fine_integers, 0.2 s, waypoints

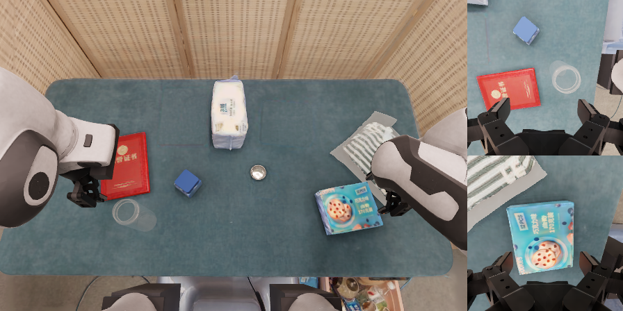R 323 -410 164, -14 8 -99, -99 -10 13, 85. L 326 249 309, 0 -1 -100, -100 -1 0, 85. Camera 157 -23 868, 36 -1 -93, 0 -100 1
32337,-40957,16378,22983,-20820,-2479,8499,32597,24890,30852,22277,-22029,142,8500

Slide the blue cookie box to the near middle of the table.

32796,-45348,12600,23058,-20152,-3133,8499,32597,24890,30852,22277,-22029,142,8500
